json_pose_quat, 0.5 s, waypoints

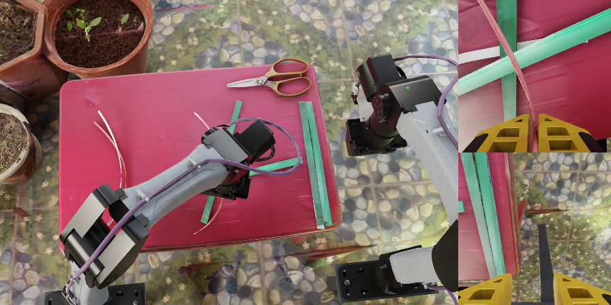R 259 -272 132, -1 0 -100, 1 -100 0, 26. L 216 18 54, -3 3 -100, -28 -96 -2, 2. Camera 0 27 1013, 30 -3 -95, -9 -100 0
{"right": {"position": [0.259, -0.272, 0.132], "rotation": [0.001, 1.000, 0.003, -0.005], "gripper": 0.026}, "left": {"position": [0.216, 0.018, 0.054], "rotation": [0.013, -0.990, 0.139, 0.015], "gripper": 0.002}}

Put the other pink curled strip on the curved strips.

{"right": {"gripper": 0.027}, "left": {"position": [0.226, 0.180, 0.062], "rotation": [0.001, -0.994, 0.105, 0.001], "gripper": 0.000}}
